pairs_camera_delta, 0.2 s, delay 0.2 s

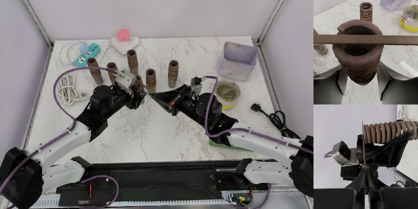R -2 -32 778, -75 -55 36, 4 50 86, 3. L -69 -57 883, 63 -57 52, 77 56 -31, 47. Camera 936, -1 -49 -87

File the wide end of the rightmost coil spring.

R: position x=+28 y=+39 z=+22 rotation rx=-4.6 ry=+4.7 rz=-2.6 grip=-3 | L: position x=-1 y=+1 z=+0 rotation rx=-0.8 ry=-0.3 rz=-0.5 grip=-45
